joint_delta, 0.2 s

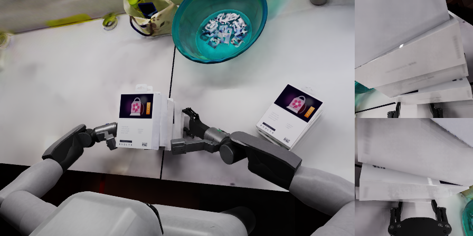R joints 27 31 -74 -102 -5 17 5, 364 137 40, 46 78 -42, 79 -14 60, 65. L joints -40 75 86 -77 -14 -55 -12, 370 274 41, 39 -84 -39, -80 -9 -59, 66. Camera 152 -202 896, 23 39 -89, 10 -92 -38

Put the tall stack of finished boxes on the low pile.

R508516526457551513540499 L466520506443415534398499
